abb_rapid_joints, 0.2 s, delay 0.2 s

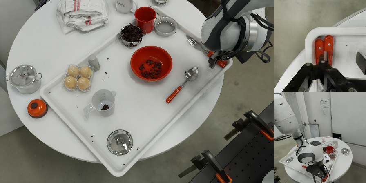R joints -23 41 -5 -129 16 170 -46, 434 -259 37, 0 -1 -100, -7 100 -1, 50. Camera 223 331 828, 35 -29 -89, -64 -77 0
MoveAbsJ [-23.4,41.1,-5.0,-128.6,15.6,169.8,-45.7], vmax, fine, tool0;
g_MoveTo 50.0;

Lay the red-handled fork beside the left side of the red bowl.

MoveAbsJ [-23.6,41.7,-4.8,-127.9,15.9,169.6,-46.0], vmax, fine, tool0;
g_MoveTo 49.6;
